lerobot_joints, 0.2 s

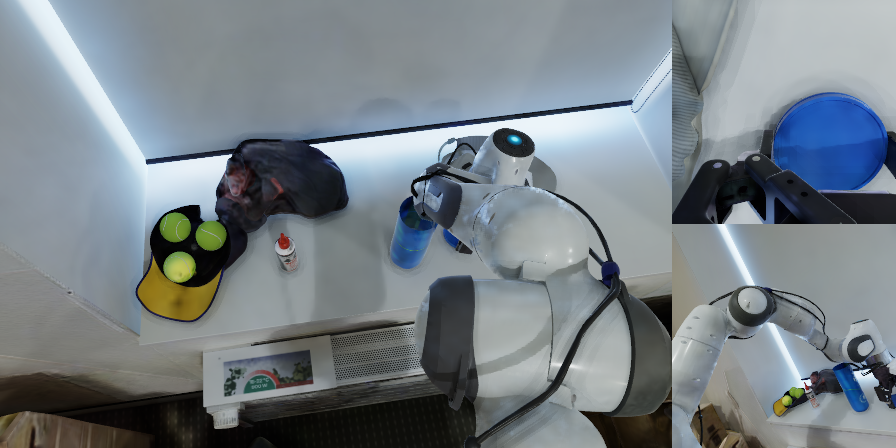R joints -7 47 -6 -97 9 143 -100, 652 -141 4, 0 0 -100, -98 18 0, 78. Camera 178 139 985, 45 0 -89, -1 -100 -1
{"j1.pos": -7.1, "j2.pos": 46.6, "j3.pos": -5.7, "j4.pos": -97.2, "j5.pos": 9.4, "j6.pos": 143.3, "j7.pos": -99.6, "grip.pos": 89}

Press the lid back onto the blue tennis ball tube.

{"j1.pos": -7.0, "j2.pos": 45.1, "j3.pos": -5.9, "j4.pos": -97.9, "j5.pos": 9.2, "j6.pos": 142.5, "j7.pos": -99.5, "grip.pos": 44}
